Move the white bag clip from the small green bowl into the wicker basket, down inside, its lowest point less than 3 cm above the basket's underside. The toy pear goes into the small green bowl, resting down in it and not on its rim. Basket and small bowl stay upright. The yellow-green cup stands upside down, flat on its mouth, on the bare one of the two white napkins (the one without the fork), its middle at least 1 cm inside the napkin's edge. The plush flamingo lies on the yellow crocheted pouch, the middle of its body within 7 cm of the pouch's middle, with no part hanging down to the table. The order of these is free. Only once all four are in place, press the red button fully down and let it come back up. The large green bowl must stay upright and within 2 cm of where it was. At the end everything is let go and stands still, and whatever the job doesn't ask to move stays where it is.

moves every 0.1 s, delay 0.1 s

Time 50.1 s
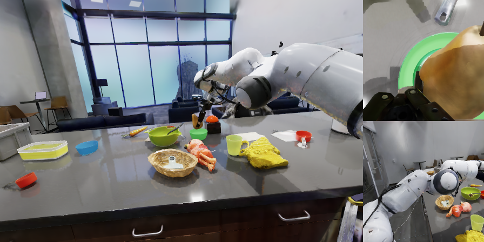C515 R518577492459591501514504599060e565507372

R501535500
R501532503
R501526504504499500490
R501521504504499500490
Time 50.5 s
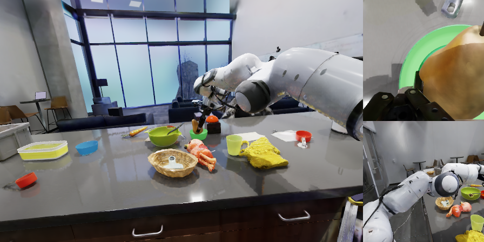C515 R518585490459591499514507599060e564510373

R501519504504499500490
R501513504504499500490
R501509504504499500490
R501505504503499500490
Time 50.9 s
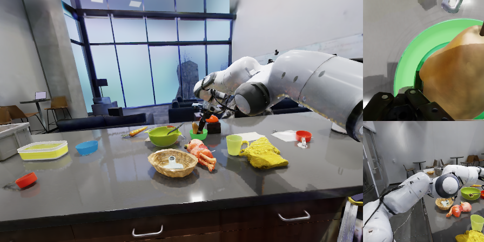C515 R518590491459591500514507599060e564511373

R501504504503499500490
R501503504503499500490
R501503504503499500490
R501503503503499500490
R501503501
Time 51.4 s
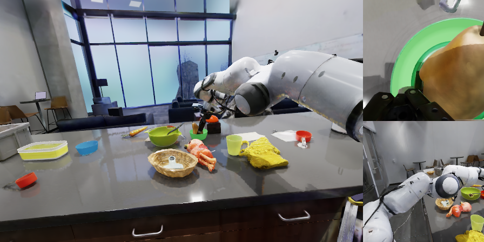C515 R518590491459591501514505599060e564511373

R501503499
R501503498
R501503497
R501503497
